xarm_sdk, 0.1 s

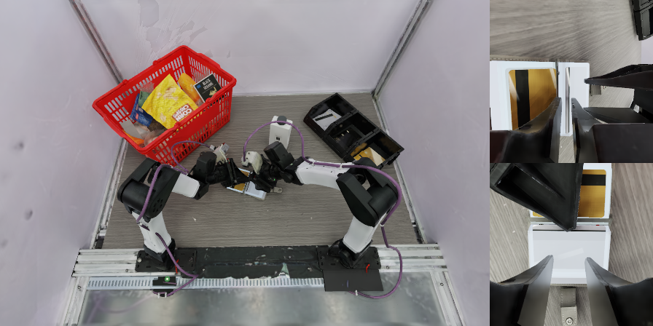R 276 -18 32, 22 64 -74, 95 -31 1, 39. L 296 36 29, 44 -76 -48, -18 -60 78, 11. Camera -171 10 952, 50 2 -86, -1 -100 -3
right.set_servo_cartesian([276.2, -17.6, 31.9, 179.2, -42.2, 72.3])
right.set_gripper_position(378)
left.set_servo_cartesian([296.0, 35.7, 28.8, 121.4, -23.7, 16.4])
left.set_gripper_position(103)

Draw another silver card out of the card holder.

right.set_servo_cartesian([272.5, -23.6, 23.1, 179.7, -39.8, 71.5])
right.set_gripper_position(390)
left.set_servo_cartesian([297.0, 34.2, 30.1, 119.0, -22.4, 17.6])
left.set_gripper_position(109)
